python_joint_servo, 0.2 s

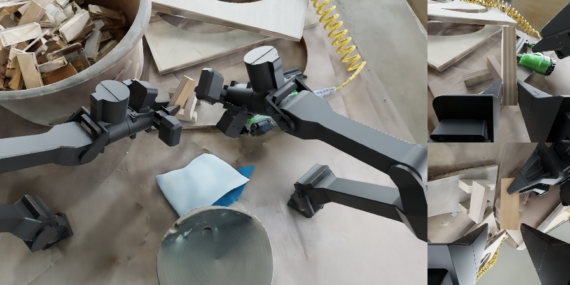R joints -15 60 32 -4 -16 -127, 249 -86 171, 52 69 -51, -9 64 77, 46. L joints 15 81 32 22 4 -10, 246 -5 131, 51 -72 -46, -75 -64 18, 14. Camera -105 -52 715, 38 -6 -92, -12 -99 2
right.servo_j([-0.266, 1.045, 0.560, -0.074, -0.285, -2.223])
right.gripper.move(0.046)
left.servo_j([0.257, 1.418, 0.564, 0.377, 0.069, -0.167])
left.gripper.move(0.014)

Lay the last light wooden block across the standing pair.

right.servo_j([-0.303, 1.108, 0.632, -0.173, -0.288, -2.139])
left.servo_j([0.248, 1.427, 0.610, 0.292, 0.030, -0.189])
left.gripper.move(0.000)
